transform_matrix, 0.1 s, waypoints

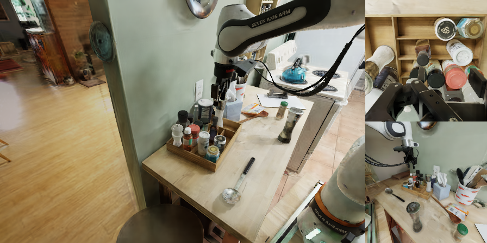R 489 39 268, 0 0 -100, -33 94 0, 63. Camera 37 566 629, 66 -49 -57, -59 -81 0
matrix: -0.943 -0.333 -0.002 0.489 -0.333 0.943 0.003 0.039 0.001 0.003 -1.000 0.268; gripper: 0.063

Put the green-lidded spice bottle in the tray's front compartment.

matrix: -0.998 -0.060 0.006 0.533 -0.060 0.997 0.045 -0.105 -0.009 0.044 -0.999 0.248
